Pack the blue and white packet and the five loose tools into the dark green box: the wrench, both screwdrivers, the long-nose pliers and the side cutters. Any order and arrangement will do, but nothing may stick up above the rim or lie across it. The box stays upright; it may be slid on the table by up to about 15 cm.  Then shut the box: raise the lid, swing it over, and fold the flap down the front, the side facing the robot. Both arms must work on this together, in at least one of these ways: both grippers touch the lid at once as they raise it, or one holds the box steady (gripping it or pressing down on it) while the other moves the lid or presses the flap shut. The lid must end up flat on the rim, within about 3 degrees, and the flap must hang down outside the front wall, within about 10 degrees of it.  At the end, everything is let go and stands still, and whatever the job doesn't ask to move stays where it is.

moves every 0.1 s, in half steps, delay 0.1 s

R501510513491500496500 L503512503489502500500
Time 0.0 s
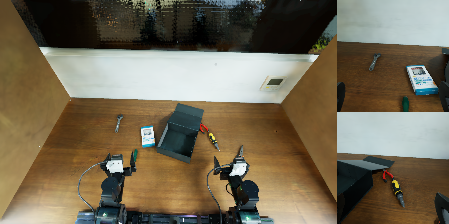C551 R570678328493512599600500507103 L446679331493512599600498507103

R501520527482500492500 L506522507481502498500
R502532545469500486500 L510532511469504497500
R505524554466500483500 L513526515465504496500
R506512561465498480500 L517516516463504495500
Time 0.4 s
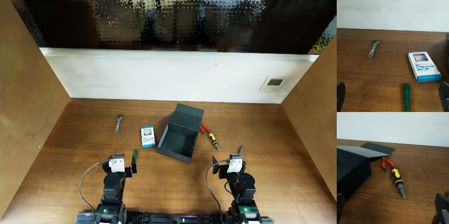C551 R570686333494528596600498507103 L446687331493528596600500507103

R506510566466496479500 L518514519464504493500
R505508570468494477500 L517514521464502493500
R506510570468494477500 L519516521464502493500
R505518568466492479460 L520516524465502496460
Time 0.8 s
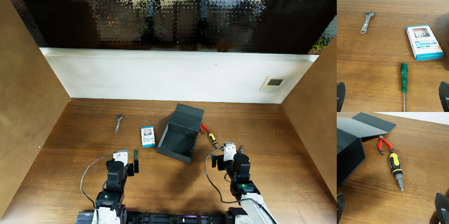C551 R571694342495554584599492511103 L448696333496554584600500505103

R506514572468492479460 L519516526465502496460
R505514574468490479475 L518516528465500496461
R504514571469490480493 L520514528467500495479
R502502555482490486500 L517502525480500496490
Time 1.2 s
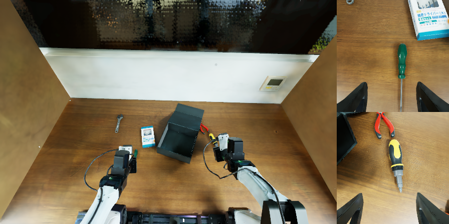C551 R572701351497574567598487518058 L450705334496576565600501505048

R503500549486490487500 L517494527487500494500
R502502545485492489500 L516496524486500496500
R502504546485492489500 L517500525485500495500
R501502542489494491500 L516498524489500495500
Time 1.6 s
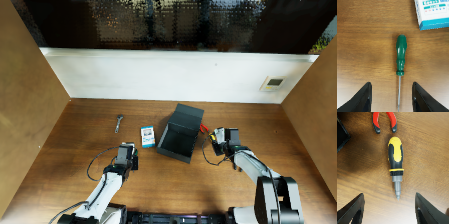C551 R572705357499583556596485524057 L452709335496584553600502505044

R500494535495494491500 L515490522495500496500
R500494530497494492500 L515488520498500495500
R501496529496494494500 L515488522496502494500
R500498530493494495500 L515490522495500496500
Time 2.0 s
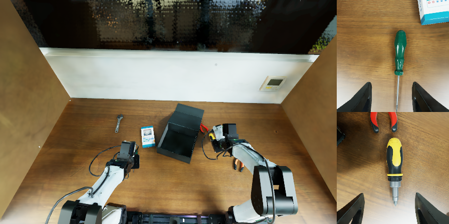C551 R573707361500587550595484527057 L452711336495588547600502506044

R500500530493496495500 L515492522495500496500
R500498530494496493500 L515492522495500496500
R500496526498496495500 L513490521
R499492522 L512486518
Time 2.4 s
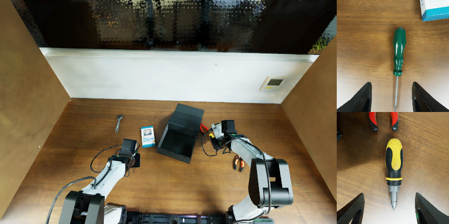C551 R573708363500589545594485530057 L453712336495591541600503506044

R499492517 L512484518
R499490517 L512482518
R499492517 L513482516
R498492514 L512482518
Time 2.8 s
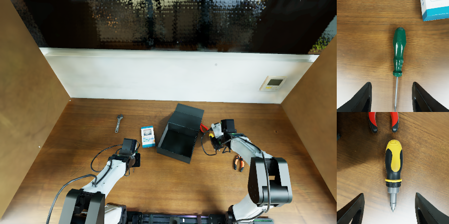C551 R573708364500590545594484530057 L453712337495591541600503506044

R498494510 L510488513
R499496506 L506494507
R500498504 L503498503
hold
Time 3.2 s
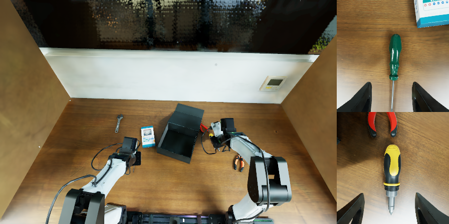C551 R573707365501589545594483531057 L454711338497590543600501506044

hold
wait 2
R498512510
R499524517500502500500
R501542529
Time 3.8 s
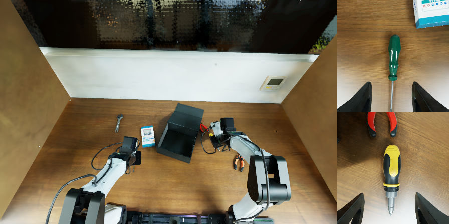C551 R573709366501589545593483531057 L454711338497590543600501505044

R502550536500504500500
R502552536
R501550533
R501536522
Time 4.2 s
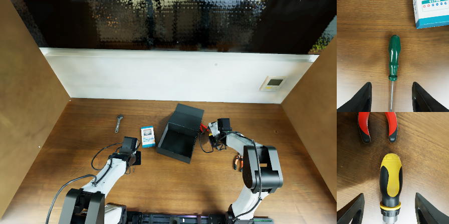C551 R573717371502590544593483531057 L454711338497590543600501505044

R501524513
R501510507
R500502504
hold
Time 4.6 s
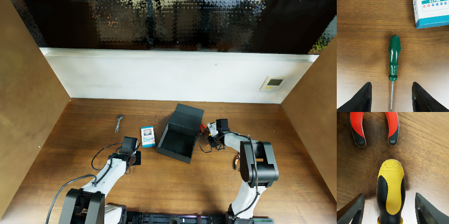C551 R573722373502590544593483531057 L454711338497590543600501505044

hold
hold
hold
hold
hold
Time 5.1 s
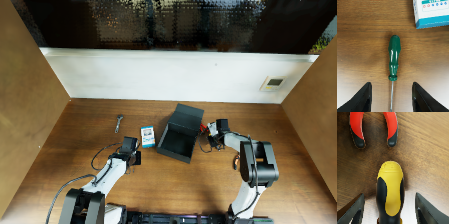C551 R573721374502589545594483531057 L454711338497590543600501505044

R501502498499502502460
R501502498500502500460
R501502498500500500465
R497504497499500502471
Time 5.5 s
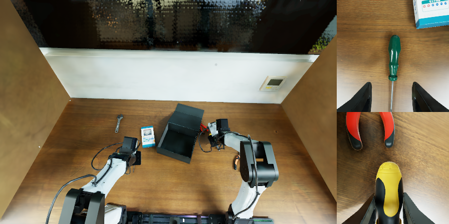C551 R573721374503589545594482529029 L454711338497590543600501505044

R497504497499500502471
R499504497499500502471
R499484497
R499464497
R489428495497492503490
R480390496497484503490
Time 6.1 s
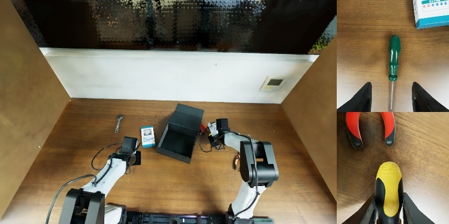C551 R573721372503591542594483530029 L454711338497590543600501505044

R465370506500472504490
R452360520506462507490
R443374515504454511490
R440388502500450511490
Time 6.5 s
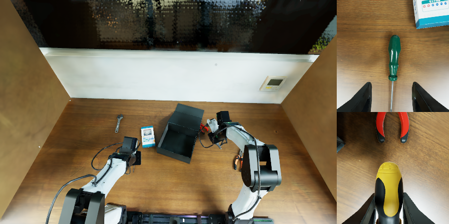C551 R568709369497595532590490541029 L454711338497590543600501505044

R437396499499448513490
R433398499498448514490
R426414494497448516490
R420434489495446517490
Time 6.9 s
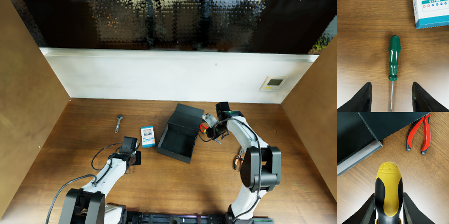C551 R559694367485596523579498561029 L454711338497590543600501505044

R415460480490448518490
R411470479488448519490
R410478476489450519490
R409482478491452520490
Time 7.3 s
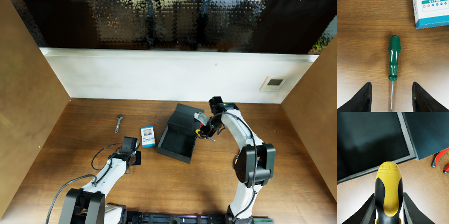C551 R547689363474596509561509578029 L454711338497590543600501505044

R411488474490454522490
R411492474490456524490
R412498472490458524490
R413500473490460524490
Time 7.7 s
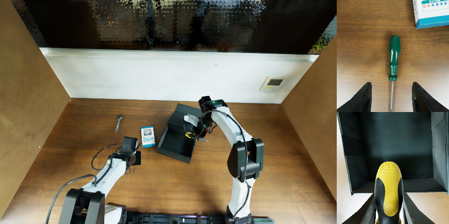C551 R533690360466594495542520589029 L454711338497590543600501505044

R437494479494470519490
R446494483494476519490
R454494485495478517490
R453496484495478517490
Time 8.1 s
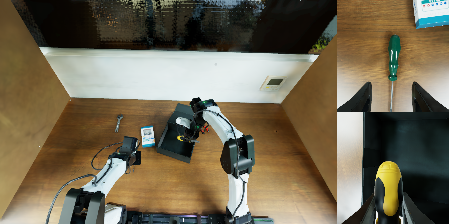C551 R523692356461591485527527592029 L454711338497590543600501505044

R457498483493480517490
R469492486496486514490
R474490491496488514490
R475488491497490512490
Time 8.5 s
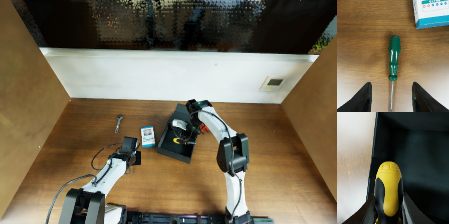C551 R518694355459589479518531593029 L454711338497590543600501505044

R474490491497488512490
R474492489495488511490
R474492489497490512490
R476492490497490512490
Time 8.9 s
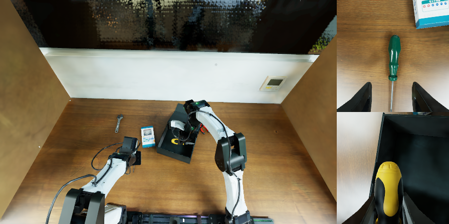C551 R516694354458587476514533593029 L454711338497590543600501505044

R482490492498492510490
R485490494498494510490
R489488495499496508490
R491486496499496508490
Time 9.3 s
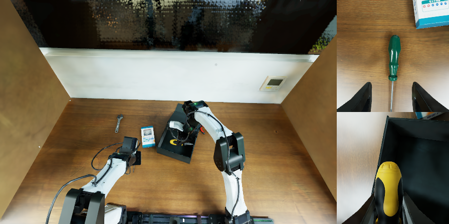C551 R514695353457587474512534593029 L454711338497590543600501505044

R491486496499496508490
R491486496499496508490
R493488497499496506490
R494494498
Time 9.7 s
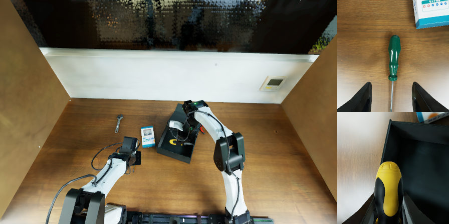C551 R513694353456586473510534593029 L454711338497590543600501505044

R496498498
hold
hold
hold
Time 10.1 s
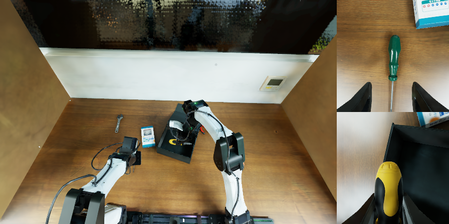C551 R513693352454585473508534594029 L454711338497590543600501505044

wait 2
R500516500 L500510509498504499500
R499534502 L501522518498506499500
R499560497 L502538529500510500500
R500582491494502498490 L503548534500512500500
R502594486493504497490 L501554529496510500500
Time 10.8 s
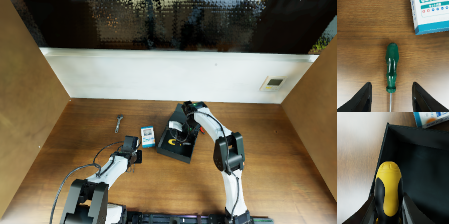C551 R512698354454585475508532594029 L455715343498590544600501503044

R502594486493504497490 L500556520494508499500
R502588486491504496490 L499540513496506498500
R502584486491504496490 L499526506
R505570485493504497490 L500514500
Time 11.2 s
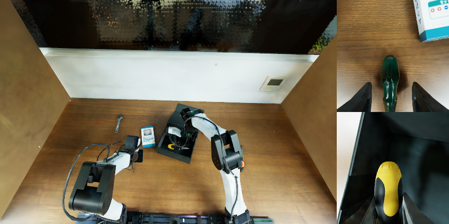C551 R511711354454585475508532594029 L455723347499590543600501500044

R505558485493504497490 L500510496
R506536485494504498490 L498508495
R506522487494504498490 L498506495
R506514487494502498490 L498506495
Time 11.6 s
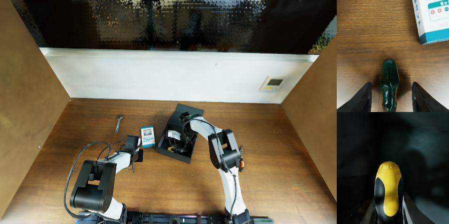C551 R511719353454585474508533594029 L455723348499590543600501499044

R505512489 L501506494
R504512491 L501506494
R504512491 L501506494
R504512491496502498514 L499506493497500501460
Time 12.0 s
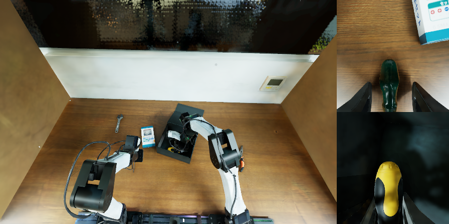C551 R511719353454585473508534594029 L455723348500590543600500499044

R503510493496502498513 L499506493497500501460
R502504496498502499511 L499504493497500501481
L499504493497500501482
L499504493497500501482
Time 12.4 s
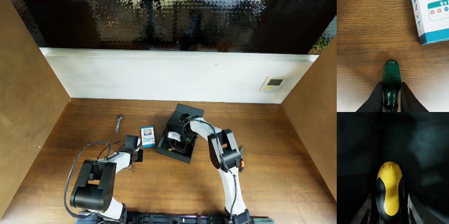C551 R512720352454584472509536593041 L455723348500590543600500499019

L499504493
R502484501 L499486493
R501466503 L499468493
R500426504 L507432503501492498490
R498388510506500501500 L516398524508486497490
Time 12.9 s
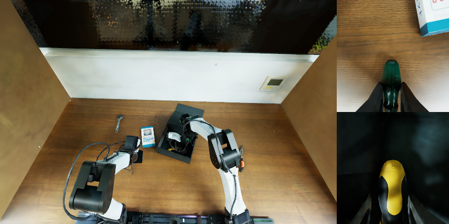C551 R512719350455584470510538592041 L455723344500593538600501498019

R501366527513504501500 L533386554516472494490
R509356539519508502500 L549384572523460493490
R528374551521514496500 L556400568521450492490
R545398557521520492500 L552412562517442490490
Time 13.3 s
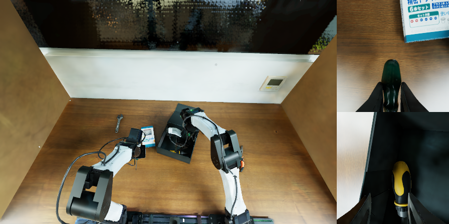C551 R512706351456584468512541591041 L460711347498593536600499508019

R567426562519526486500 L552424560517438490490
R577438564517530481500 L554432561518436488490
R579442563518532479500 L559438560520436489490
R578446562518532479500 L562442562523436488490
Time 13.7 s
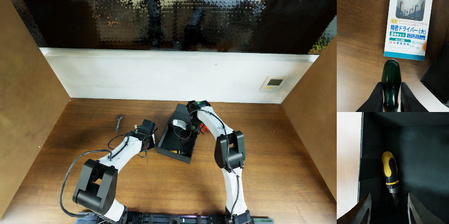C551 R520698358458588477525536590041 L470703354493592538595494532019

R581456559515534480490 L564450563524436489490
R583460560513534480490 L567458562525438487490
R586466559513534480495 L567464562527438488490
R586476559511534479500 L568466560528440486490
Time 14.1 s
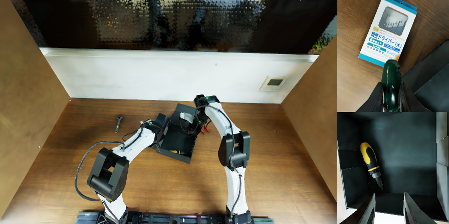C551 R531694367462592488542529586032 L481699361486591540582488555019

R584492556508536477500 L568466560530440487490
R584500556506538476500 L568466560532442486490
R586510553505538478500 L570466561535444485490
R586516553507540479500 L570466559535444485490
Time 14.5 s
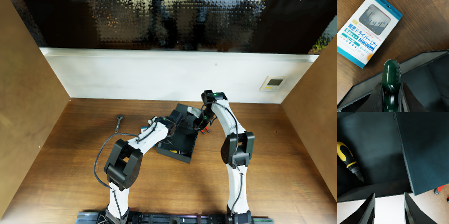C551 R541693375469595497559522578032 L493698369481588544565478573019

R584522552507540479500 L571466557536446483490
R580528552508540477500 L571468557537448481490
R578538547505540478500 L564468549537452481490
R574542541505540478500 L553470543533460484490
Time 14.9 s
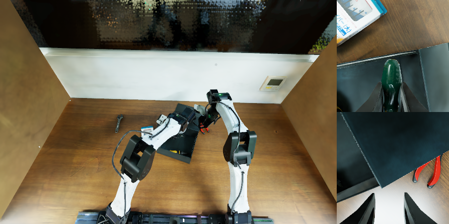C551 R551698383477597505574514566032 L505698377476584549545465582019

R561534525503530484500 L535470530526470490490
R556534516500528485500 L518472519520480494490
R552532516500524485500 L510472513514488497490
R549530517499524487500 L507474509512492498490
